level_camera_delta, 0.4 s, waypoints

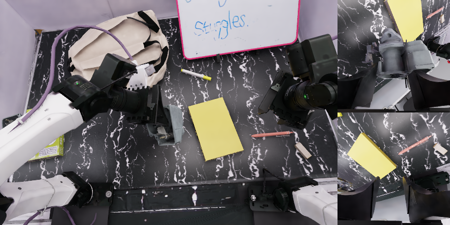R 231 527 194, 5 94 33, 87 12 -48, 53. L -79 566 196, 58 80 13, 81 -56 -20, 63. Camera 717, -7 93 36, 100 8 0

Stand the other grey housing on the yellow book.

R568479502526486480501 L490479512518513536459
